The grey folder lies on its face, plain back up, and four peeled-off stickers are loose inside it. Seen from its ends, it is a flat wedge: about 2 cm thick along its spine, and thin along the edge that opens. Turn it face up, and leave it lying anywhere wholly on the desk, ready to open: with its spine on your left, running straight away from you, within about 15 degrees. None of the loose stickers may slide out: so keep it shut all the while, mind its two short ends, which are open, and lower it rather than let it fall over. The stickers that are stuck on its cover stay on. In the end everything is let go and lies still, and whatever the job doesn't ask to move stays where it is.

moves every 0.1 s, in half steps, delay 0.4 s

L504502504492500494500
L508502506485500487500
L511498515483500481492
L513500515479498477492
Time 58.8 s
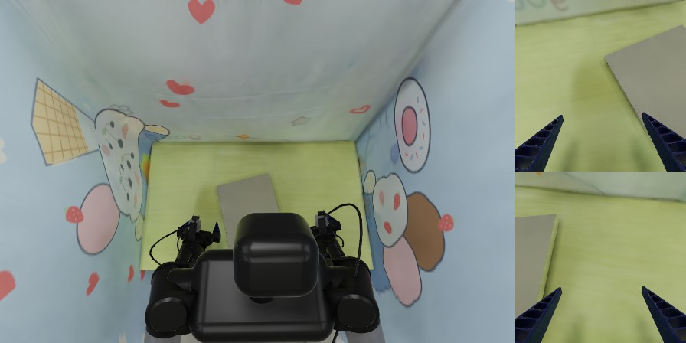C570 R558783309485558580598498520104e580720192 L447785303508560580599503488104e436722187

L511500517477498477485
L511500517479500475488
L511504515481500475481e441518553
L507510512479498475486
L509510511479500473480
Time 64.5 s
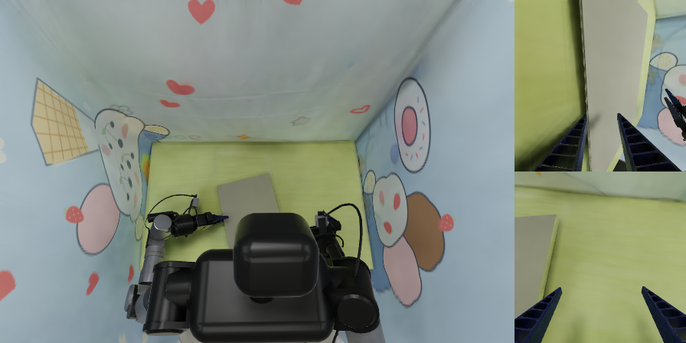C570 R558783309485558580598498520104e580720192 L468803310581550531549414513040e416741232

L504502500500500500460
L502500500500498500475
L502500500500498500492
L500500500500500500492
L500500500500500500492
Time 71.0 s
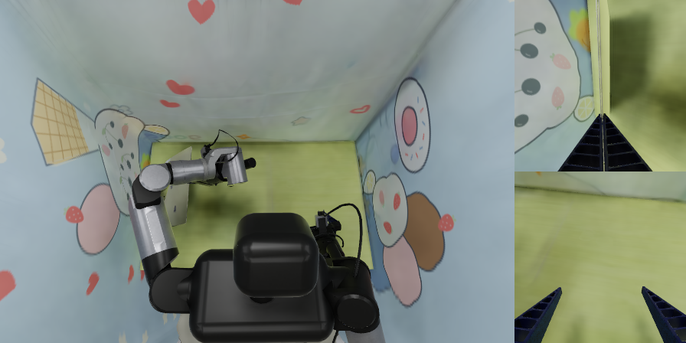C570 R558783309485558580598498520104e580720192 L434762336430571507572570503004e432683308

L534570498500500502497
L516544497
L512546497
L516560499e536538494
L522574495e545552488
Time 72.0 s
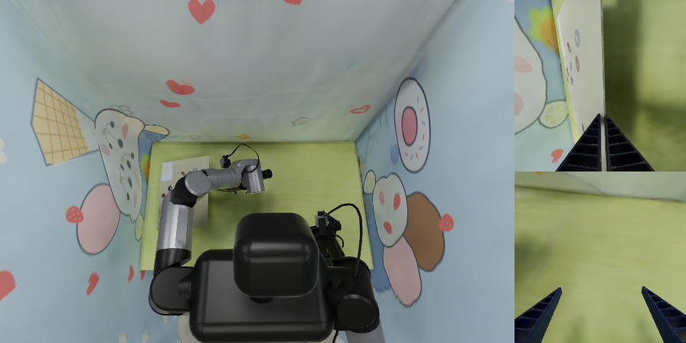C570 R558783309485558580598498520104e580720192 L446787337429570507571571504007e453699308

L502534498e515540481
L502530498e511540481
L504530492
L504524492
L502520496
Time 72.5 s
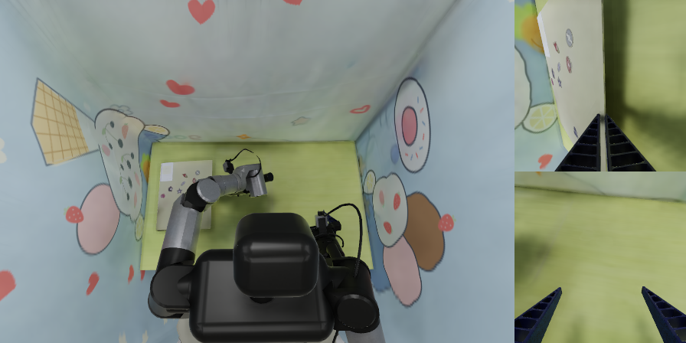C570 R558783309485558580598498520104e580720192 L448798338429570508570571504008e458707305

L500512496
L500510496
L500512498
L500514498
L500514496
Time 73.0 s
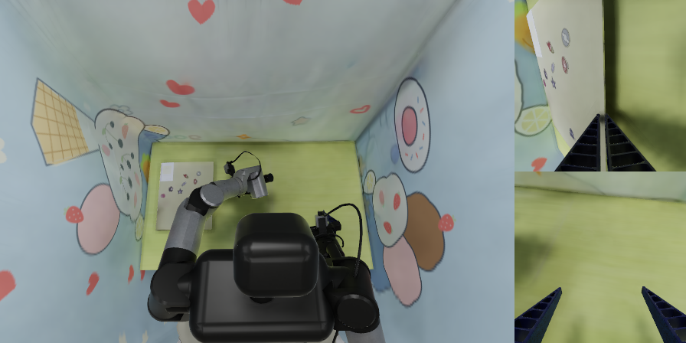C570 R558783309485558580598498520104e580720192 L448802337429570507571571504008e461712302

L500514496498502502492e509520486
L500510496e507518488
L502506492
L502504496
L500504496
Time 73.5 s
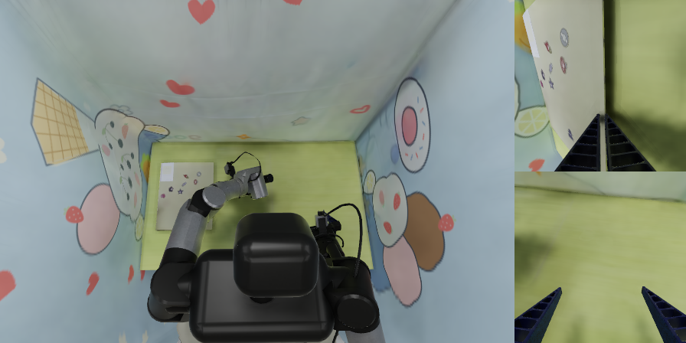C570 R558783309485558580598498520104e580720192 L448804338429570508570571503008e462714301

L500504496
hold
hold
hold
L500500500500500500514
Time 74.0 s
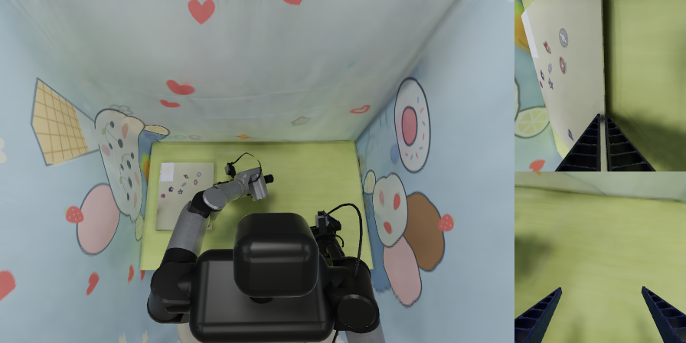C570 R558783309485558580598498520104e580720192 L448805337429570507570571503008e462716300

L500498500500500500505
L504496500500500500511
L508496500500500500505
L516496503500500500505
L522494503
L526476501502498500511
L528458501502500500511
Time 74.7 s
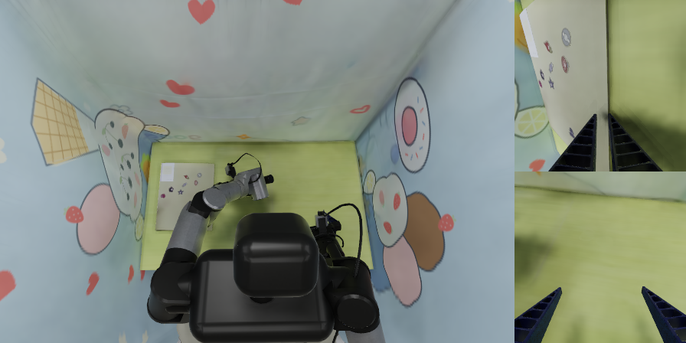C570 R558783309485558580598498520104e580720192 L449805336429570507570571503020e463715300

L528442503502502500522
L526434501500500500517
L520428503500500498523
L514426503502500498516
L506456502502502500508
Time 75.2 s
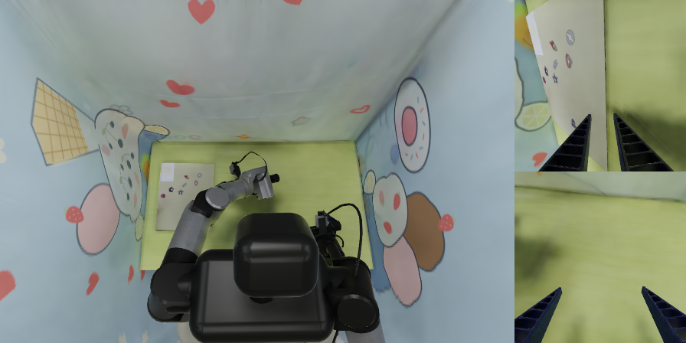C570 R558783309485558580598498520104e580720192 L456796336429570507570571503043e464711302

L506488502e504482506
Le506490502
L500494506
L500496504
L500496504
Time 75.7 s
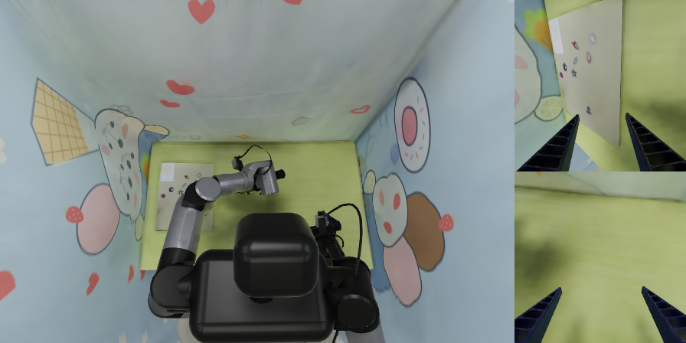C570 R558783309485558580598498520104e580720192 L458786336429570507571571503062e461704306

hold
hold
hold
hold
hold
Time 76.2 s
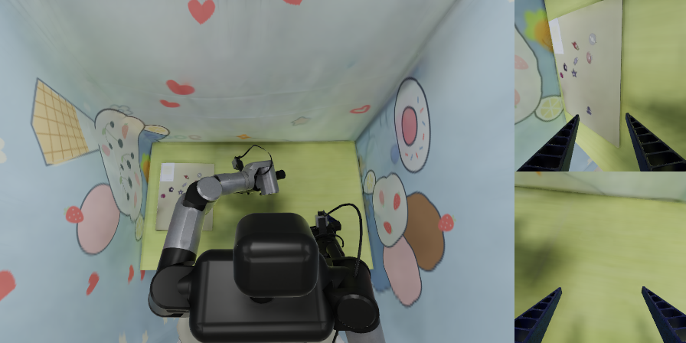C570 R558783309485558580598498520104e580720192 L458785336429570507570571503062e461703306

hold
hold
hold
hold
hold
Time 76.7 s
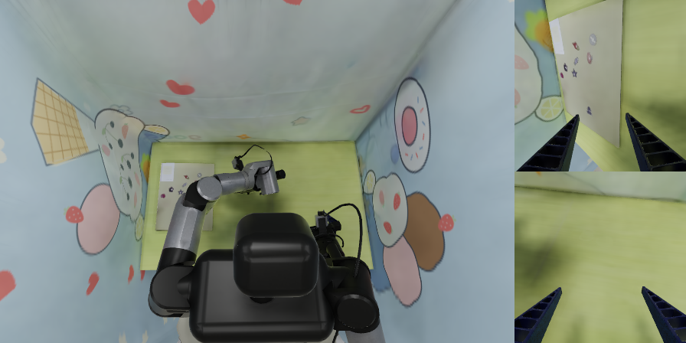C570 R558783309485558580598498520104e580720192 L458785336429570507570571503062e461703306

hold
hold
hold
hold
hold
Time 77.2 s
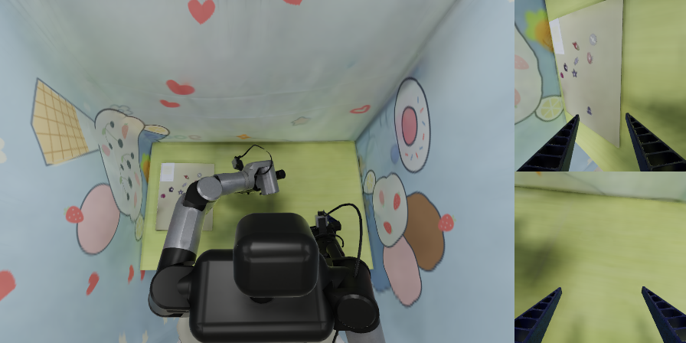C570 R558783309485558580598498520104e580720192 L458785336429570507570571503062e461703306

done
